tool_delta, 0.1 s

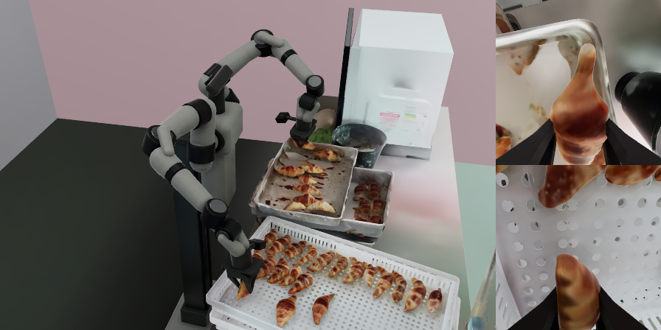R -4 1075 960, 12 99 -12, 88 -16 -45, 25. L 209 1006 1629, 4 95 30, 52 -28 81, 37. Base. Camera 1318, 0 56 83, 100 0 0

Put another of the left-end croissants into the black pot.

R500500498500500500498 L501503493500500500498 B500500500
